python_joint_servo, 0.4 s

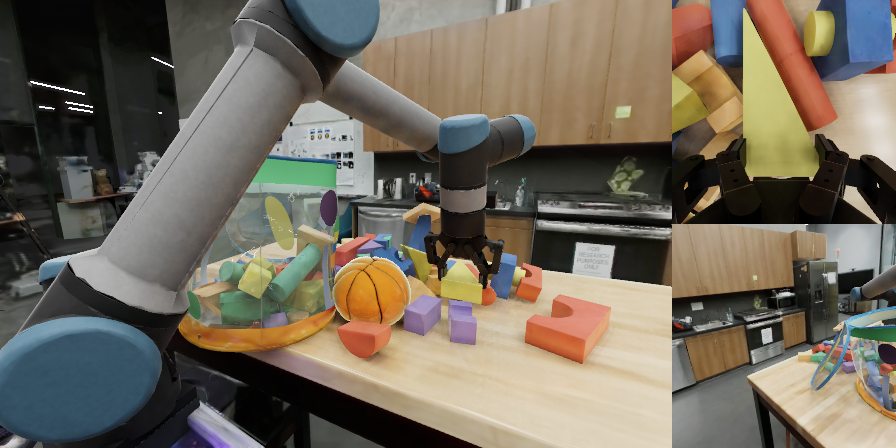R joints -35 -126 -74 123 -96 154, 416 410 52, 3 24 -97, 99 -14 -1, 59. Camera 455 -234 284, -42 89 -19, 90 43 -2
arm.servo_j([-0.609, -2.207, -1.291, 2.140, -1.681, 2.688])
arm.gripper.move(0.059)

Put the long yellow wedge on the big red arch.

arm.servo_j([-0.679, -2.186, -1.108, 1.935, -1.696, 2.619])
arm.gripper.move(0.020)
